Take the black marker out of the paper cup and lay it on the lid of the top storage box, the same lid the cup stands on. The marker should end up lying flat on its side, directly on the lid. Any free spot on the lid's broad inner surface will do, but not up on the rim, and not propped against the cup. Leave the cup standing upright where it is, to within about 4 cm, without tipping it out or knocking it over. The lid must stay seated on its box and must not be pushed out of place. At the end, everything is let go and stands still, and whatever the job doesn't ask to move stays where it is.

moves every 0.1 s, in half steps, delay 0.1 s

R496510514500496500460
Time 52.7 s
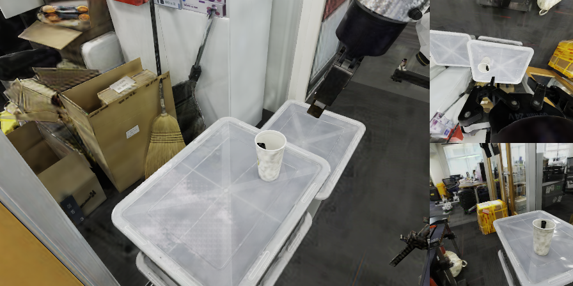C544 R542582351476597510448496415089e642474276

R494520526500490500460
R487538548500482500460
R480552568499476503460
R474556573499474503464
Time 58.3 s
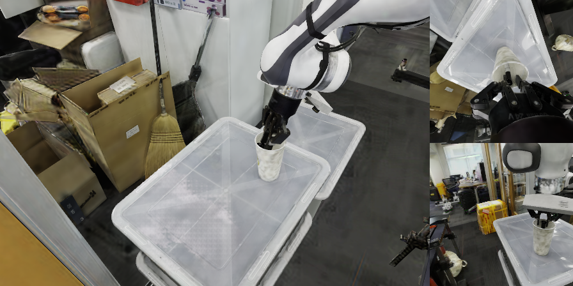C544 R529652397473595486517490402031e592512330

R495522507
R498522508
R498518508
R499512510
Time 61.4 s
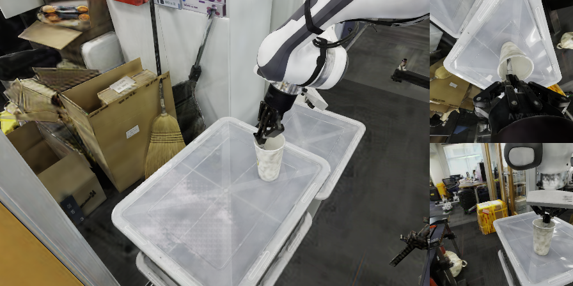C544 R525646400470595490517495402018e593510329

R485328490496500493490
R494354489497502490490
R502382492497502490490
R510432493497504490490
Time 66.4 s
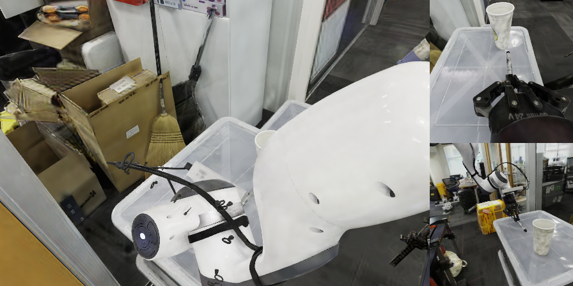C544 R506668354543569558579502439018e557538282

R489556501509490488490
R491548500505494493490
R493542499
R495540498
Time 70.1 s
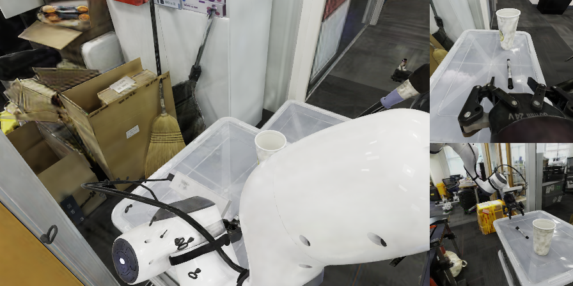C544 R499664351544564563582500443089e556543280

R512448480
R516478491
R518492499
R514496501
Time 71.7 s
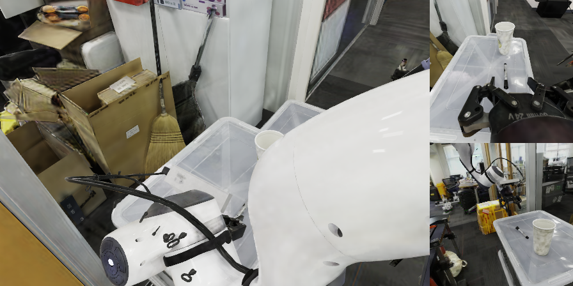C544 R500655347544563564583499444089e558534277

hold
hold
hold
hold
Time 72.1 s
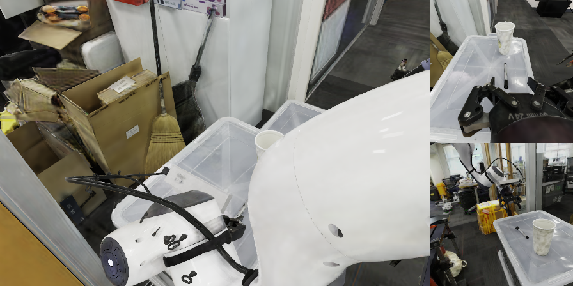C544 R500655347544563564582499443089e558534277

hold
hold
hold
hold
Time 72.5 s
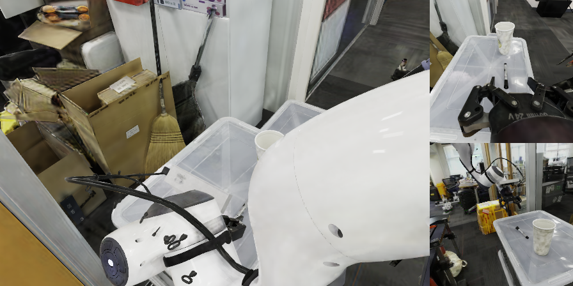C544 R500655347544563564582499443089e558534277

hold
hold
hold
hold
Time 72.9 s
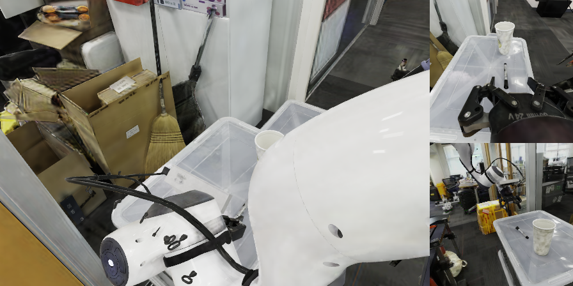C544 R500655347544563564582499443089e558534277

done
